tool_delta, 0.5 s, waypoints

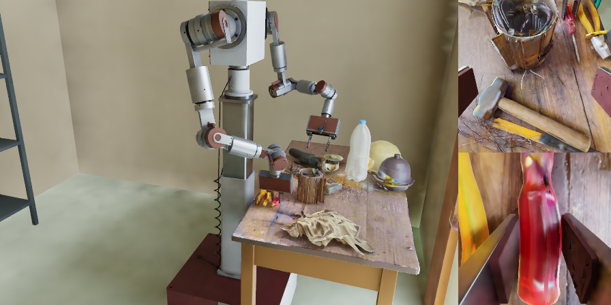R 222 862 1714, 10 94 33, 95 1 -32, 25. L 439 664 1897, -30 77 -56, -89 -1 46, 84. Base. Camera 884, 0 34 94, 100 0 0

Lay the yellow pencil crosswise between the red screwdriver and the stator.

R502503500499500499510 L500500500500500500500 B500500500
